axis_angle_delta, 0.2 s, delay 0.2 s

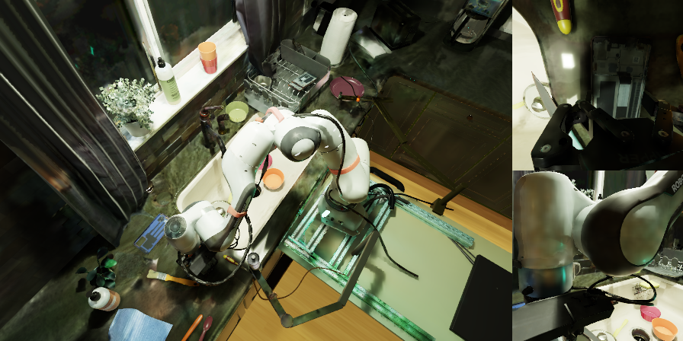R 548 -318 5, -3 0 -100, 100 -3 -3, 78. Camera 652 64 1182, -41 -32 -85, -62 79 0

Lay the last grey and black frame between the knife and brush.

position: 1.3 -0.6 -0.2; rotation: -0.06 -0.87 0.49 2.0; gripper: 8.8
